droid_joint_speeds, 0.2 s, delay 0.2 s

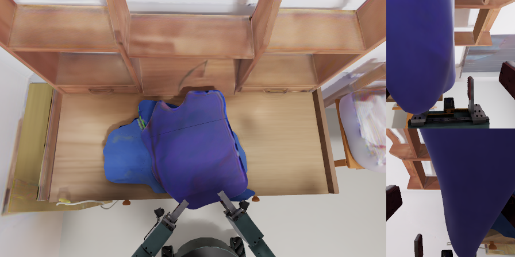R joints 95 -113 53 93 -24 13 -104, 520 -41 74, 86 50 -1, -1 -1 -100, 77. L joints -81 -92 137 -131 -45 14 -11, 508 73 79, 70 -72 1, -1 0 100, 78. Base. Camera 562 63 788, 24 -6 -97, -11 -99 3

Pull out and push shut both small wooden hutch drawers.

[-0.59, 0.27, 0.00, 0.64, -0.05, 0.10, 0.02, 0.22, 0.50, -0.80, -0.02, -0.71, 1.08, 1.20, -0.55, 0.23, 0.000, 0.000, 0.00]
